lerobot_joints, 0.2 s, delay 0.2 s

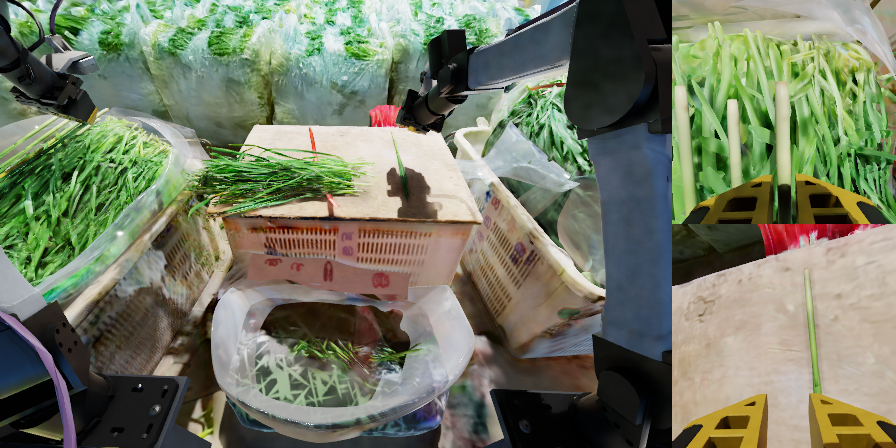R joints 12 131 105 -15 -6 24, 602 -154 108, 71 25 -66, -1 -93 -37, 16. L joints 31 124 121 -64 15 38, 457 523 174, 45 -3 -89, -17 -98 -5, 7. Camera -73 -1 404, 72 2 -69, 4 -100 0
{"right_j1.pos": 12.2, "right_j2.pos": 131.4, "right_j3.pos": 104.8, "right_j4.pos": -15.0, "right_j5.pos": -5.6, "right_j6.pos": 24.4, "right_grip.pos": 18, "left_j1.pos": 30.6, "left_j2.pos": 124.1, "left_j3.pos": 120.6, "left_j4.pos": -63.6, "left_j5.pos": 14.8, "left_j6.pos": 38.2, "left_grip.pos": 7}

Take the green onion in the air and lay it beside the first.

{"right_j1.pos": 12.2, "right_j2.pos": 131.4, "right_j3.pos": 104.8, "right_j4.pos": -15.0, "right_j5.pos": -5.6, "right_j6.pos": 24.4, "right_grip.pos": 18, "left_j1.pos": 30.8, "left_j2.pos": 122.2, "left_j3.pos": 121.1, "left_j4.pos": -63.6, "left_j5.pos": 15.1, "left_j6.pos": 38.2, "left_grip.pos": 5}
